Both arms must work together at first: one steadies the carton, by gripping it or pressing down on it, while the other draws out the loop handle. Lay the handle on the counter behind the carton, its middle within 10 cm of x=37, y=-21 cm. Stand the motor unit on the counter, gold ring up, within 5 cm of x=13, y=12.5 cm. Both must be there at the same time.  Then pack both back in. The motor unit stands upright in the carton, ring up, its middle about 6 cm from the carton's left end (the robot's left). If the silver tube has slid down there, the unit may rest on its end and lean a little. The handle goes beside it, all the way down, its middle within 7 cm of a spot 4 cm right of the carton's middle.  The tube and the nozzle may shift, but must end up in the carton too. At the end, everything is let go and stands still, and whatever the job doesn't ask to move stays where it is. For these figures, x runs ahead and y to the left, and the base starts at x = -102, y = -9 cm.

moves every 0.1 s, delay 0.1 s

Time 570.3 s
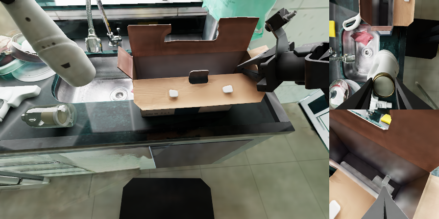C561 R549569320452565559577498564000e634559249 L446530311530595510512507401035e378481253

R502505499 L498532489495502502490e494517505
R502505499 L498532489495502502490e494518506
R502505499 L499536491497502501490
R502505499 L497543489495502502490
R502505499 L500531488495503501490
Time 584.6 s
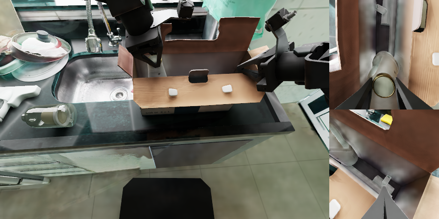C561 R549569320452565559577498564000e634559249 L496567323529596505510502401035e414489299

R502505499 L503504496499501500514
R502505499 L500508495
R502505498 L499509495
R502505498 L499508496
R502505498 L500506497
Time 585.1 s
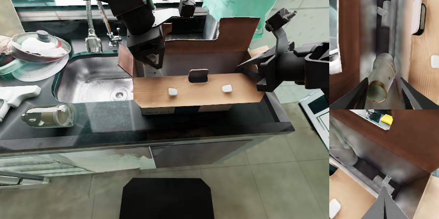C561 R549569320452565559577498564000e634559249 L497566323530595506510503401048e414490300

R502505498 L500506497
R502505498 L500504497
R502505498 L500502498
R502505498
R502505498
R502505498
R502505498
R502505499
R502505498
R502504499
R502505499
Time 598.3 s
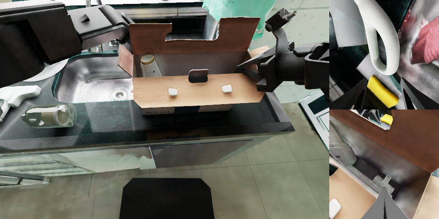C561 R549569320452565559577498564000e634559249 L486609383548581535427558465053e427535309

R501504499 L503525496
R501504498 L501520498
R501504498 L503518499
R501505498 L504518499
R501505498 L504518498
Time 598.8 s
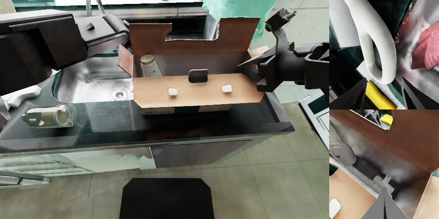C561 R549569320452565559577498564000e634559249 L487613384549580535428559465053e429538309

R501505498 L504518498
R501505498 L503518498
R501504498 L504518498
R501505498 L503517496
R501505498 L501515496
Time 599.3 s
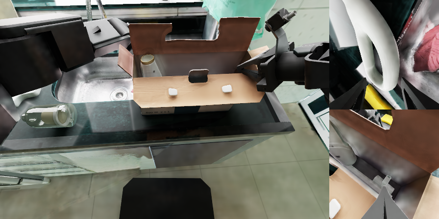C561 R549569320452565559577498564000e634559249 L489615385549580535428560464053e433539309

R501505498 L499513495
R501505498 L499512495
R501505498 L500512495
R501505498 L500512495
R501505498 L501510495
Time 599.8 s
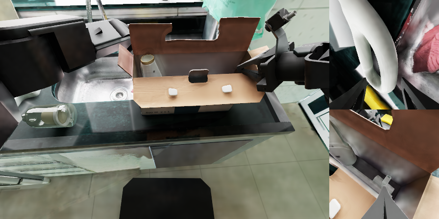C561 R549569320452565559577498564000e634559249 L489618384548581534427558464053e433540309

R501505498 L501504498
R501504498
R501505498
R501504498
R501505498
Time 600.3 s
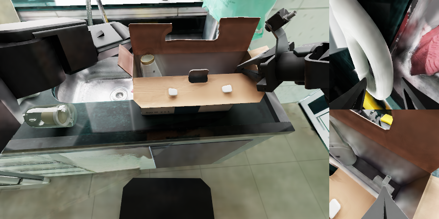C561 R549569320452565559577498564000e634559249 L489619384548581534427558464053e434541309

R501505498
R501505498
R501504498 L501501500
R501504498 L502502501
R501504498 L502502500500500500460
R501505498 L501501500500500500460
R501504498 L499501499499500500462
R501505498 L499500500500500500476
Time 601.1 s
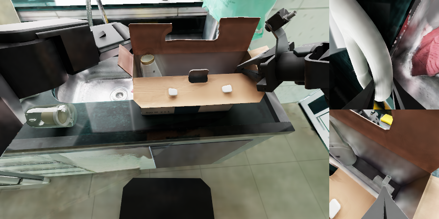C561 R549569320452565559577498564000e634559249 L490619384548581534427558464025e435541309

R501505498 L499500500500500500476
R501505498 L500500500500500500476
R501505498
R501504498
R501505498
R501505498
R501505498
R501504498
R501505498
R501504498
R501504498
R501504498
R501504498
R501504498
R501504498
R501504498 L500490499
R501505498 L500480499
R501504498 L499456502
R501504498 L497435507
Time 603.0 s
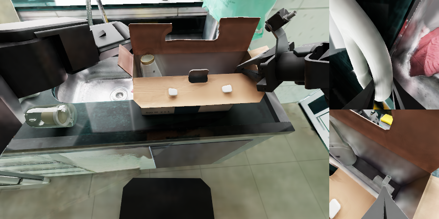C561 R549569320452565559577498564000e634559249 L488616382544584531425554461025e432536310

R501505498 L497417515504501497490
R501504498 L501413514504502496490
R501505498 L503419510504502497490
R501504498 L501422508503501498490
R501504498 L500421507503501498490
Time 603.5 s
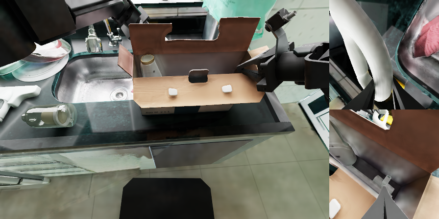C561 R549569320452565559577498564000e634559249 L486588385544584531426554461025e427521310

R501505498 L500418507504501498490
R501505498 L500419504504500498490
R501504498 L500420502504500498490
R501505498 L500421499503500498490
R501504498 L500420499504499499490
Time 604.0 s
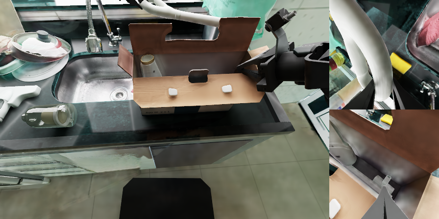C561 R549569320452565559577498564000e634559249 L484557386543584533426553459025e425503308

R501504498 L500420499504499499490
R501504498 L502421497503500499490
R501505498 L501446499504500499490
R501504498 L503471502504500499490
R501505498 L502491500
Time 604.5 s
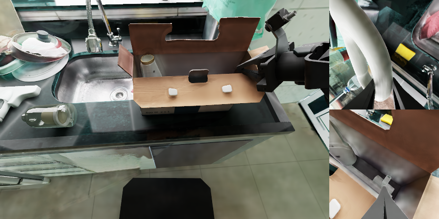C561 R549569320452565559577498564000e634559249 L483532386542583536426555460025e425489305

R501504498 L502493500
R501505498 L502493499
R501504498 L503493499
R501505498 L502493499
R501504498 L501495499
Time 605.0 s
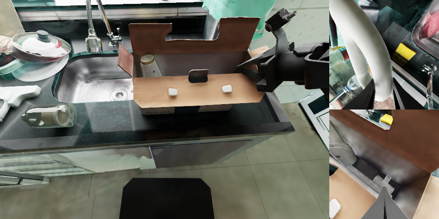C561 R549569320452565559577498564000e634559249 L483532386542583536427555460025e425489305

R501505498 L501495499
R501504498 L501496499
R501505498 L500496500
R501504498 L500496500
R501505498 L500496500
R501504498 L500496500
R501504498 L500497500
R501505498
R501504498
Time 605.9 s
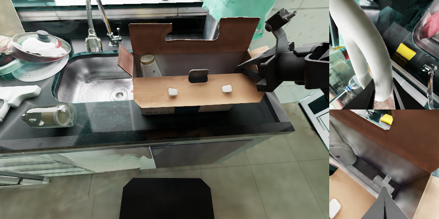C561 R549569320452565559577498564000e634559249 L483531386543583536427555460025e424489304

R501505498
R501505498 L497498485498496501490
R501505498 L494497471496493503490
R501504498 L496493462497496502490
R501505498 L498493474499498501490
R501504498 L499495474498498501490
R501504498 L497500467496495502490
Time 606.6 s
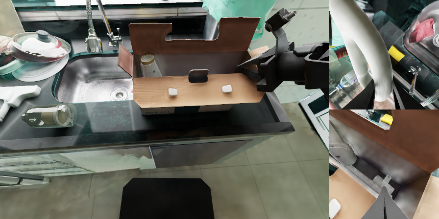C561 R549569320452565559577498564000e634559249 L480530372533588535430548447025e417490301

R501505498 L496499463496495501490
R501504498 L497504474497497500490e487512497
R501504498 L495503478498496501490e488495492
R501504498 L489502471496493504490
R501504498 L481497474498491507490
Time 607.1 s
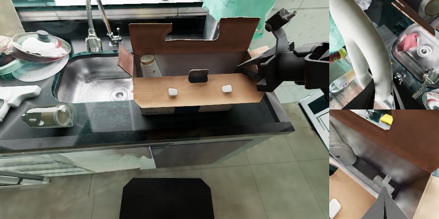C561 R549569320452565559577498564000e634559249 L481529355530591530434543438025e412490298

R501505498 L483497480499493505490
R501504498 L485501478499495506490e494463477
R501504498 L491503467495494504490e496463475
R501504498 L485499463497494508490
R501505498 L490500475498496504490
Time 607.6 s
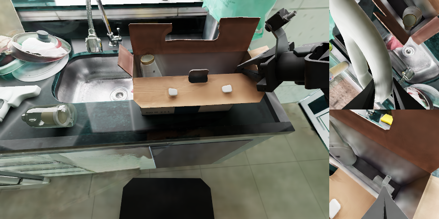C561 R549569320452565559577498564000e634559249 L476527341521594528441535427025e409472287

R501504498 L490504473497495505490
R501505498 L491504467495493505490
R501504498 L490500462496494506490
R501504498 L493501477498497503490
R501505498 L498509480495497507490
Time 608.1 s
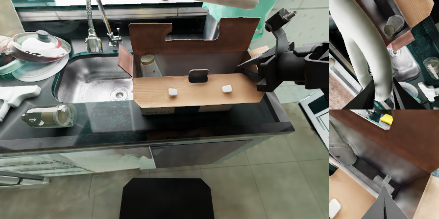C561 R549569320452565559577498564000e634559249 L473527326512597522448525418025e413461279

R501504498 L504516479491493511490
R501505498 L515520483490496516490e541488519
R501504498 L524523490489497517490e549497531
R501505498 L526531499489497515490
R501504498 L525532504490496515490
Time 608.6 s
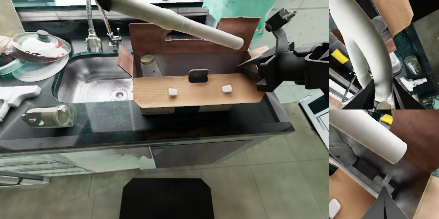C561 R549569320452565559577498564000e634559249 L481535319489599507452500413025e426457284

R501504498 L515519506495496509490e529512524
R501504498 L513520506497497508490e521518523
R501504498 L519526503494495506490
R501504498 L515520504496498506490
R501504498 L516523502497499507490
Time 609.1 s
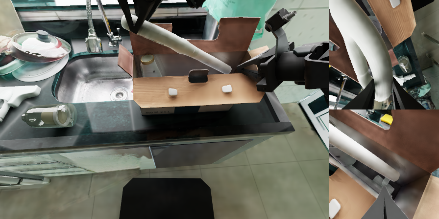C561 R549569320452565559577498564000e633559249 L490545320472596498457486411025e445461294

R501504498 L515526504498496507490
R501504498 L520534504498497509490e535525521
R501504498 L522533500498499508490e531527520
R501504498 L513523501498499503490
R501504498 L511516503499499501490
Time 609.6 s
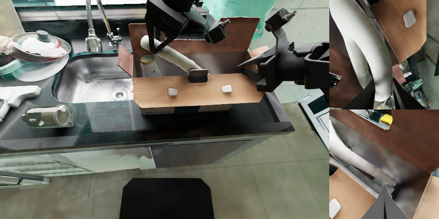C561 R549569320452565559577498564000e633560249 L497557320461592495463479410025e459468300

R501504498 L511516503500498502490
R501505498 L509516501
R501504498 L506516500
R501504498 L504514502
R501504498 L504514502
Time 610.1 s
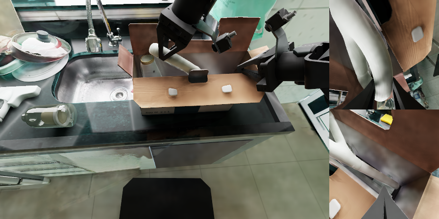C561 R549569320452565559577498564000e633560249 L501561321461592495465480409025e463472302

R501504498 L503511501e500513507
R501504498 L502511501e499513507
R501504498 L503512501
R501505498 L503511502
R501505498 L504511502
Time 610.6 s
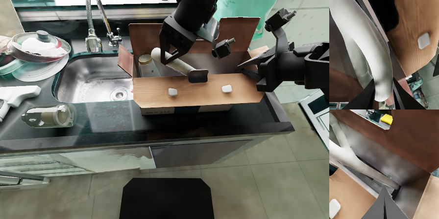C561 R549569320452565559577498564000e633560249 L501564321460591495465479409025e464475304

R501504498 L503510501
R501504498 L502508501500500500520
R501504498 L501506501500500500520
R501505498 L501505501500500500518
R501505498 L501505500
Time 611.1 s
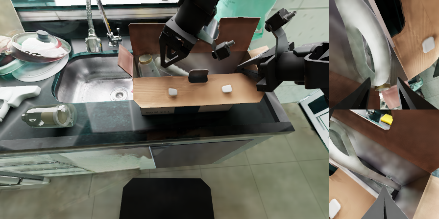C561 R549569320452565559577498564000e633560249 L502565322460591495465480408043e464476305

R501504498 L501505500
R502504498 L501504500
R501504498 L501502500
R502504499
R501505498
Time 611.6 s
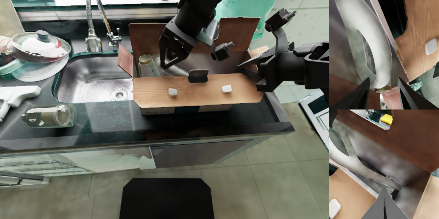C561 R549569320452565559577499564000e634559249 L502567322460591495465479409043e463475304

R502504499
R502504498
R502504498
R502504499
R502504499
R502504499
R502504499
R502504499
R502504499
R502504499
R502504499
R502495501 L504488500
R502486504 L509476501
R509473505 L504465502502500494500
R515462505 L496459504504500488500
R525450505506501500500 L483457501503499485500
R534447502506501499500 L476461497502500484500
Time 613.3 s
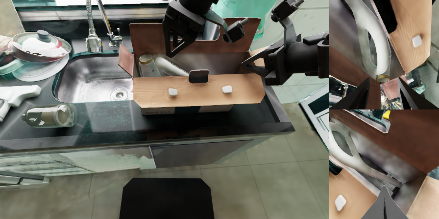C561 R553562320451569554576504565000e635556250 L504554322473596495463485408043e458470301

R524463502506502499500 L481469494502501488500
R512479504505502499500 L488478494501500493500
R501489501503500500500 L493485494501501496500
R500489502504500500500 L494487495501501496500
R500489501504500500500 L491486498501501496500
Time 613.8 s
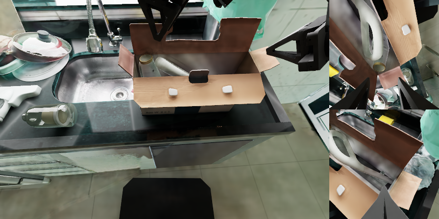C561 R559555320453568556577501564000e639549246 L499545321488599496461492408043e442466297

R499489501503500500500 L492487498501501497500
R499490500 L493488498502500497500
R499493500e503492500 L494487497502500497500
R500497499e503492499 L493489497501500497500
R499499498 L495492497
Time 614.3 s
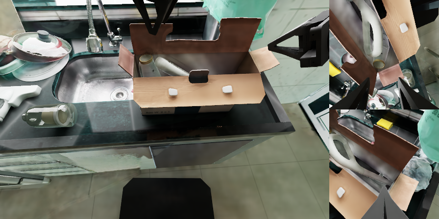C561 R559553321453567558577500563000e639548247 L497542321493600497461495408043e438465296

R500499498 L496494497
L497494497
L497494498
L497494498
L497496498
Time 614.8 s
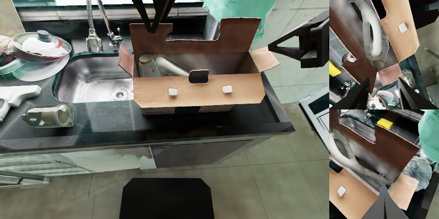C561 R559553320453567557577499564000e640547247 L497541321493600498461495408043e436465295

L498498499
hold
hold
hold
hold
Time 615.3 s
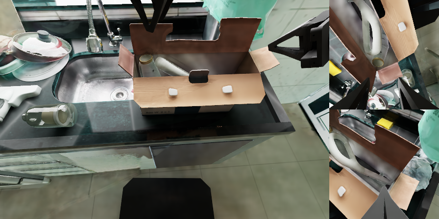C561 R559553320453567557577499564000e640547247 L496541320493600498461495408043e436464295

hold
hold
hold
hold
hold
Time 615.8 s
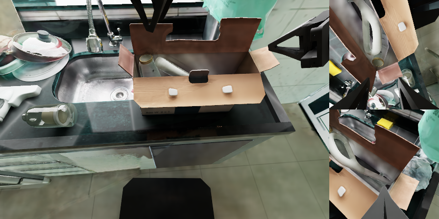C561 R559553320453567557577499564000e640547247 L496541320493600498461495408043e436464295

hold
hold
hold
hold
hold
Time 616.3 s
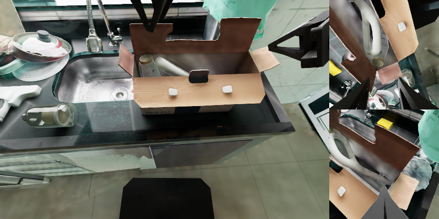C561 R559553320453567557577499564000e640547247 L496541320493600498461495408043e436464295

done
